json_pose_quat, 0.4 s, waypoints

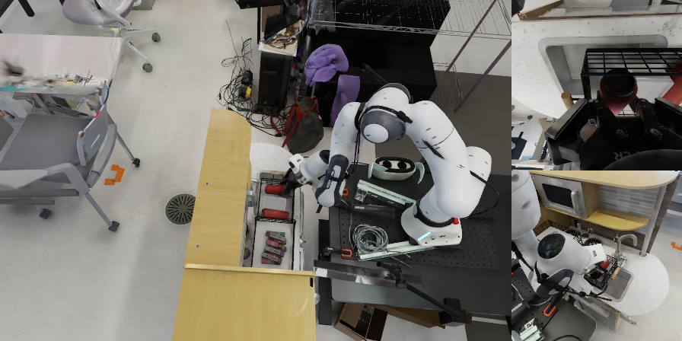R 547 -140 87, 45 -1 -89, -3 100 -2, 48. Camera 572 594 1469, 6 -51 -86, -99 -12 0
{"arm": {"position": [0.547, -0.140, 0.087], "rotation": [0.232, -0.018, 0.972, -0.007], "gripper": 0.048}}

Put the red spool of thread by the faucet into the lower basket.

{"arm": {"position": [0.553, -0.146, 0.079], "rotation": [0.235, -0.018, 0.972, -0.019], "gripper": 0.008}}
